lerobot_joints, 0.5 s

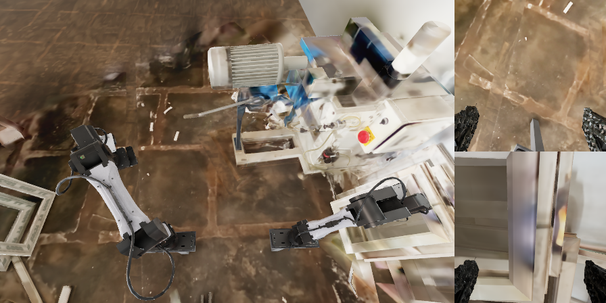R joints -78 112 58 31 -2 -87, 107 -792 501, 19 -89 -41, 4 -41 91, 93. L joints 35 77 98 -85 5 9, 232 418 703, 40 18 -90, 41 -91 0, 94. Camera -119 48 1375, 51 -3 -86, -3 -100 2
{"right_j1.pos": -78.3, "right_j2.pos": 112.3, "right_j3.pos": 57.9, "right_j4.pos": 30.5, "right_j5.pos": -1.5, "right_j6.pos": -87.0, "right_grip.pos": 99, "left_j1.pos": 35.1, "left_j2.pos": 77.1, "left_j3.pos": 97.9, "left_j4.pos": -84.7, "left_j5.pos": 4.9, "left_j6.pos": 9.5, "left_grip.pos": 100}

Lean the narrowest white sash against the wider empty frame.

{"right_j1.pos": -77.9, "right_j2.pos": 112.6, "right_j3.pos": 57.9, "right_j4.pos": 31.0, "right_j5.pos": -0.8, "right_j6.pos": -86.0, "right_grip.pos": 100, "left_j1.pos": 35.1, "left_j2.pos": 77.1, "left_j3.pos": 97.9, "left_j4.pos": -84.7, "left_j5.pos": 4.9, "left_j6.pos": 9.5, "left_grip.pos": 100}
